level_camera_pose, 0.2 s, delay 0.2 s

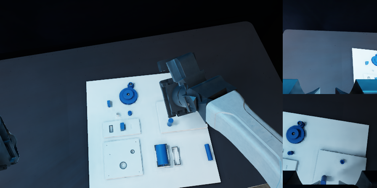R 105 668 260, -14 90 42, 96 2 29, 37. L -287 518 126, -19 63 75, 97 1 23, 31. Camera 769, 0 91 42, 100 0 0
R526667315486590542596502529037 L428629281481563575597501523031

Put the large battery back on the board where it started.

R522666297493593537599501516046 L428629281481564575597501524031
